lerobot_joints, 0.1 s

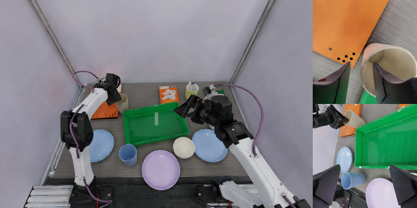R joints 17 59 62 -27 -17 40, 287 -137 299, 75 54 -39, 17 -72 -67, 87. L joints -10 119 104 -43 -20 -36, 500 253 120, 54 24 -81, 50 -86 8, 34. Camera -126 -23 882, 62 1 -78, 0 -100 -2
{"right_j1.pos": 17.4, "right_j2.pos": 59.0, "right_j3.pos": 61.9, "right_j4.pos": -26.8, "right_j5.pos": -16.6, "right_j6.pos": 40.2, "right_grip.pos": 100, "left_j1.pos": -10.3, "left_j2.pos": 119.3, "left_j3.pos": 103.8, "left_j4.pos": -43.3, "left_j5.pos": -19.8, "left_j6.pos": -36.2, "left_grip.pos": 40}

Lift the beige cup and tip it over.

{"right_j1.pos": 17.4, "right_j2.pos": 59.0, "right_j3.pos": 61.9, "right_j4.pos": -26.8, "right_j5.pos": -16.6, "right_j6.pos": 40.2, "right_grip.pos": 100, "left_j1.pos": -10.3, "left_j2.pos": 118.9, "left_j3.pos": 102.8, "left_j4.pos": -43.4, "left_j5.pos": -19.6, "left_j6.pos": -36.5, "left_grip.pos": 34}
